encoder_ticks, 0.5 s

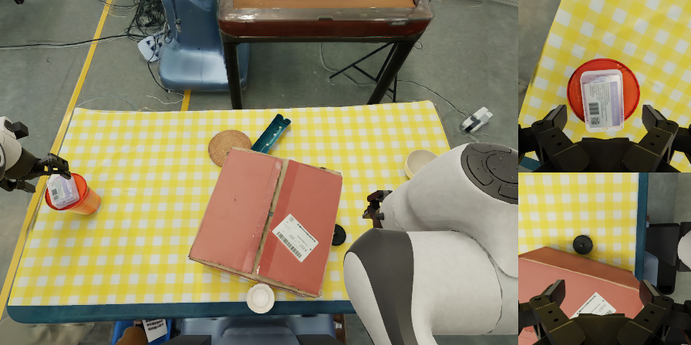R joints 0 -41 0 -153 0 112 46, 327 -253 321, 0 0 -100, -100 2 0, 85. L joints 25 14 5 -119 -1 132 -40, 509 529 189, 0 0 -100, 41 -91 0, 85. Camera 228 -34 876, 40 0 -91, -1 -100 -1
2043,1577,2050,302,2046,3319,2572,85,2328,2203,2100,696,2035,3553,1597,85

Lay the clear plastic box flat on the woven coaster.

2043,1577,2050,302,2046,3319,2572,85,2324,2231,2107,680,2028,3596,1554,85
